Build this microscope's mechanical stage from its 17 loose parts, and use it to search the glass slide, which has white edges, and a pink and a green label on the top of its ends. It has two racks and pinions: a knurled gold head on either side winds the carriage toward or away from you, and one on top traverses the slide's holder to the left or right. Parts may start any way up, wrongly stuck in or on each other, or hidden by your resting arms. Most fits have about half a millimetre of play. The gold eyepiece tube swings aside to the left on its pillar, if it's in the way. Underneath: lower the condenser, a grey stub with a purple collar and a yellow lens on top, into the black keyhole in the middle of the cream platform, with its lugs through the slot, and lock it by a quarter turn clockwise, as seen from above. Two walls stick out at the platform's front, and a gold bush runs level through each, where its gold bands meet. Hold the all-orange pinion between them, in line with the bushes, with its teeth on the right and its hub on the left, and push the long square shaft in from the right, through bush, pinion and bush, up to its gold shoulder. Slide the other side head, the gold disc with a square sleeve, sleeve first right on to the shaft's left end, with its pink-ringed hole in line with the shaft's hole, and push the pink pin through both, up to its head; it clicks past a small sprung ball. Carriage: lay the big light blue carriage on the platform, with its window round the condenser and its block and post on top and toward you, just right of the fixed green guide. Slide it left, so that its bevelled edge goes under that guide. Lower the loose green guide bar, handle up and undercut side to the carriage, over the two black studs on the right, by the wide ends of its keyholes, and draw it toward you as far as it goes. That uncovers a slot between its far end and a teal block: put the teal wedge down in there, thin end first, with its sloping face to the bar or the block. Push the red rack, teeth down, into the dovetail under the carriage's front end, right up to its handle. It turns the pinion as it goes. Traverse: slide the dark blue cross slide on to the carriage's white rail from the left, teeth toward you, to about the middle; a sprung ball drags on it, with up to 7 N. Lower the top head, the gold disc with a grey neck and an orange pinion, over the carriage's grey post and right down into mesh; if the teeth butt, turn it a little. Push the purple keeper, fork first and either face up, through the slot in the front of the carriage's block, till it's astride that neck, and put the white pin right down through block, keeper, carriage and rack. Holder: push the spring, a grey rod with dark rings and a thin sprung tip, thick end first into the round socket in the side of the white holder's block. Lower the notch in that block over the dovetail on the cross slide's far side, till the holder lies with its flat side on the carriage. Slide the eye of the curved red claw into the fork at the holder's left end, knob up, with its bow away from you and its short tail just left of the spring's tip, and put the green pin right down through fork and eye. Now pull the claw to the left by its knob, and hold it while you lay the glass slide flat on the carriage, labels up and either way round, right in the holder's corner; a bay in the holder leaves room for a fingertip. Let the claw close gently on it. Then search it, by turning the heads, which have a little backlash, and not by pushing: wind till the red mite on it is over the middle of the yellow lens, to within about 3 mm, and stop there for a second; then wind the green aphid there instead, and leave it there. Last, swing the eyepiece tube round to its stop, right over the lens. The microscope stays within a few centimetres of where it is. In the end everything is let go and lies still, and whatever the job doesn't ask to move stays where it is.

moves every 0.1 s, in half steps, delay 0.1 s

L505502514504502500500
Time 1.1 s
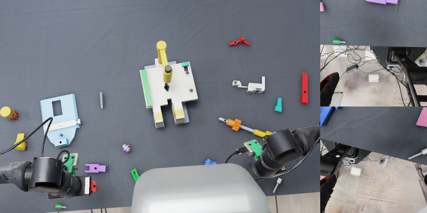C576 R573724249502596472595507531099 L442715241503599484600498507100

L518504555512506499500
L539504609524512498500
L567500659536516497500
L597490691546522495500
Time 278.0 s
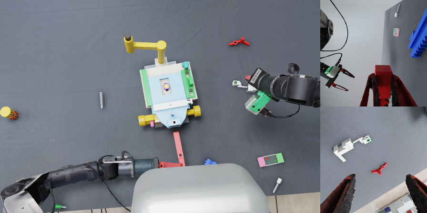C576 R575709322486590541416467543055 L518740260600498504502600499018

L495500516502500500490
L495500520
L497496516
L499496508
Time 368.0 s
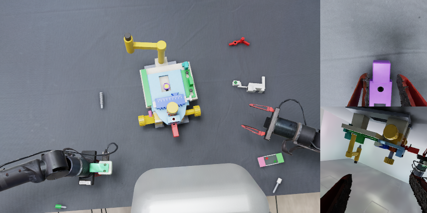C576 R570724300410521537469529409063 L448755257533594501496502400034

L504510500
L506508502
L504508502
L504506502
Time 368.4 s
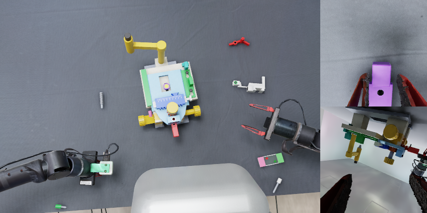C576 R570724300410521537469529409063 L449757257533594501496502400034

L504506502
L506506502
L506506502
L504506502
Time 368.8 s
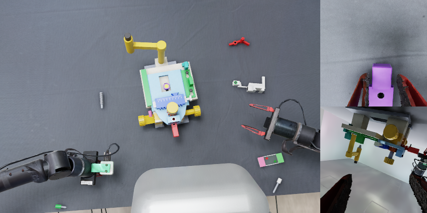C576 R570724300410521537469529409063 L449758257533594501496502400034

L504506502
L504506502
L504506502
L504506502
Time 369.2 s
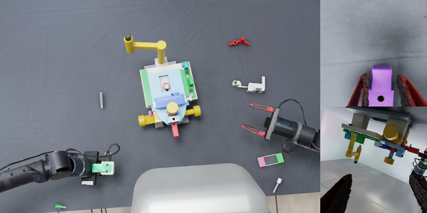C576 R570724300410521537469529409063 L449759257533594501496502400034

L504506502
L504504502
L504502502
L504502504
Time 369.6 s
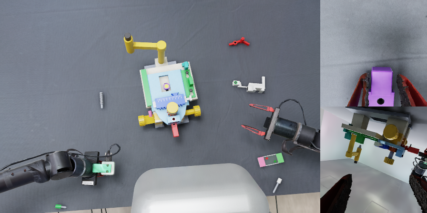C576 R570724300410521537469529409063 L450759257533594501496502400034

L502502504
hold
hold
L500500500500500500467
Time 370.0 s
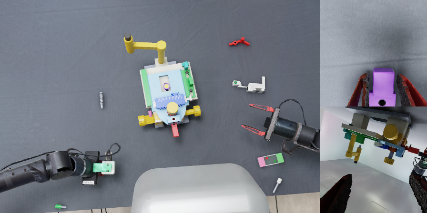C576 R570724300410521537469529409063 L450760258533594501497502400034

L500500500500500500467
L500500500500500500480
L500500500500500500480
L500500500500500500480
L500488500
L500476500
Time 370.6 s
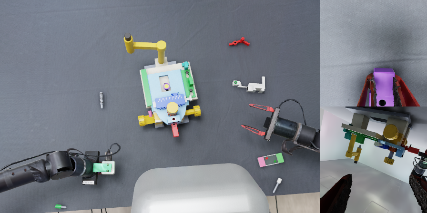C576 R570724300410521537469529409063 L450760258533594501497502400021

L498468500
L498464502
L496464502
L496472502
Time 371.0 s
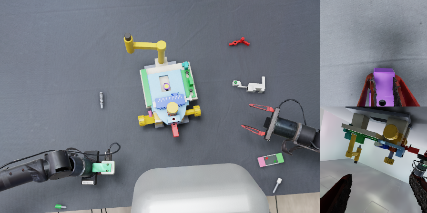C576 R570724300410521537469529409063 L451755257534594501497502400021

L496484502
L496494502
L498496500
L498496500
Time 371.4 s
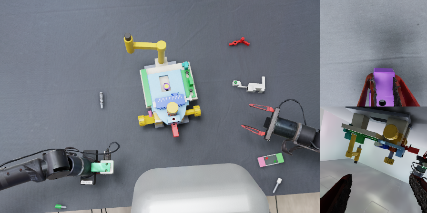C576 R570724300410521537469529409063 L450753258533594502497503400021

L498496500
L500496500
hold
hold
hold
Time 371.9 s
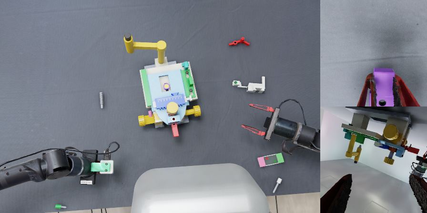C576 R570724300410521537469529409063 L450752258533594502497503400021

hold
L520492501498506498490
L572470501498526496490
L632440499503552492490
L669414492507574490490
L658408481510582495490
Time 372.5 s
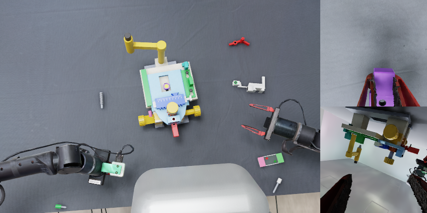C576 R570724300410521537469529409063 L463745256533594492477500403021

L622418476514574499490
L579444481512552501490
L541472493506526498490
L514492501502508498490
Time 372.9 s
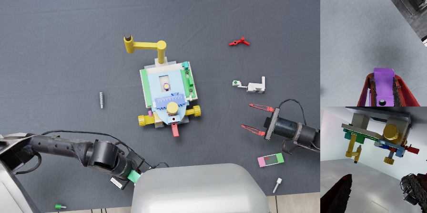C576 R570724300410521537469529409063 L483732251528595485439506421021

L504498500
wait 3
L506502506502504500490
L517506521502512502490
L535510539504524504490
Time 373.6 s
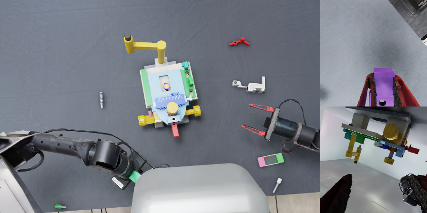C576 R570724300410521537469529409063 L483732252528595485437506423021

L554510556506534504490
L572508561506542504490
L584504564504546506490
L594498557504550506490
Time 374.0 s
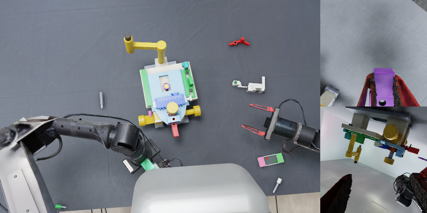C576 R570724300410521537469529409063 L491734263520596481419505441021

L601492549504550504490
L600486535500546502490
L589486524500540502490
L571486515500530502490
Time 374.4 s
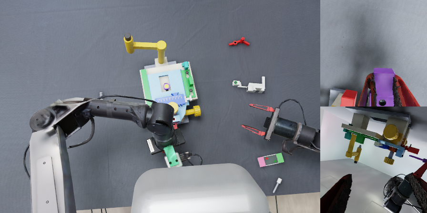C576 R570724300410521537469529409063 L507734272510597477404503471021

L548490507500518502490
L524494504500508500490
L508498501
hold
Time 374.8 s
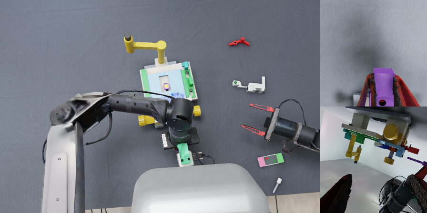C576 R570724300410521537469529409063 L515732273507597476402503482021

hold
hold
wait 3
L498500506
L497500520
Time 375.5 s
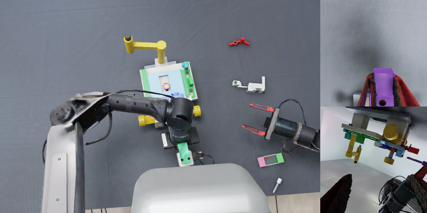C576 R570724300410521537469529409063 L515732274507597476402503482021

L494500526
L497500516
L500500504
hold
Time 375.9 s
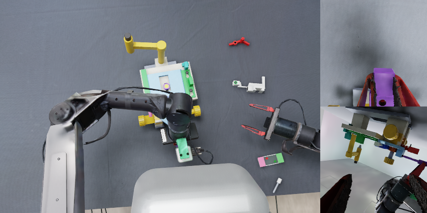C576 R570724300410521537469529409063 L514732277507597476402503482021

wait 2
L500500502
L500500504
L498500506
L498500506
L497500508
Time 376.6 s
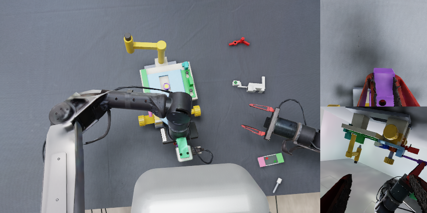C576 R570724300410521537469529409063 L514732277507597476402503482021

L499500508
L500500506
L500500506
L497500508
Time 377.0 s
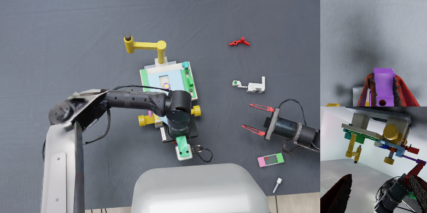C576 R570724300410521537469529409063 L514732278507597475402503482022

L497500508
L497500508
L497500510504500500490
L497502510
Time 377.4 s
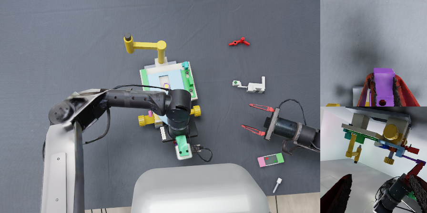C576 R570724300410521537469529409063 L514732278507596474402503482022

L497502510
L497502508
L497502508
L497502508
L497502508
L498502506
L498500504
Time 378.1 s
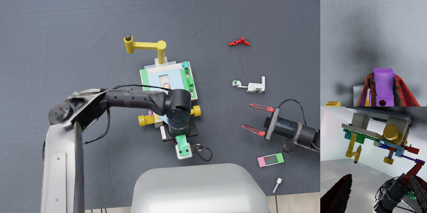C576 R570724300410521537469529409063 L514732279507597476402503482022

hold
hold
hold
L500500496
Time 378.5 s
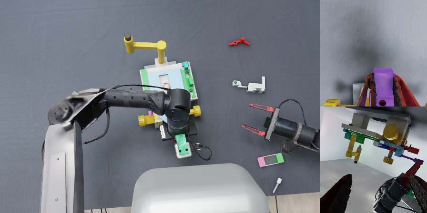C576 R570724300410521537469529409063 L514732280507597477402503482022

L502500496
L502500498
L502500500
L502500504
L502500506
hold
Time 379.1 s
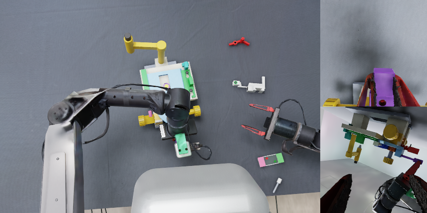C576 R570724300410521537469529409063 L514732281507597476402503482022

hold
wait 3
L500500504498500500508
L499500510
L499500514
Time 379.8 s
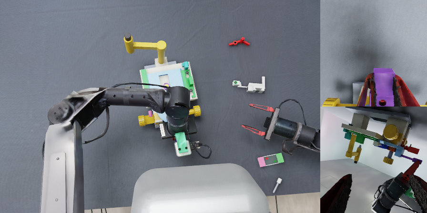C576 R570724300410521537469529409063 L514732281507597476402503482022

L499500512
L499500510
L499500512
L499500512
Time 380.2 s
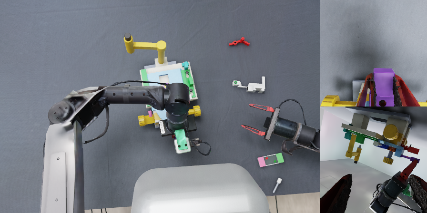C576 R570724300410521537469529409063 L513732283507596475402502482022

L499498512
L499498512
L499500514
L499500512
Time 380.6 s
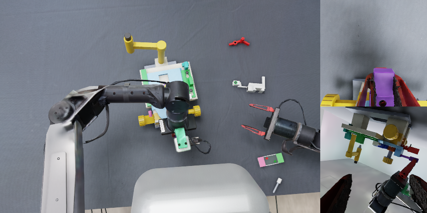C576 R570724300410521537469529409063 L513732284507596474402502482022

L499498512
L499498512
L499498512
L499498512
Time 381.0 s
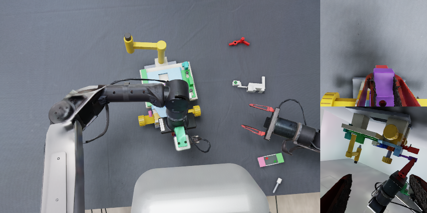C576 R570724300410521537469529409063 L513732285507596474402502483022

L499498512
L499498512
L499500514
L499498514
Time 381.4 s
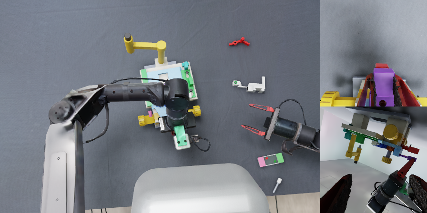C576 R570724300410521537469529409063 L513732285507596474402502483022

L499498514
L499500514
L499498512
L499498512
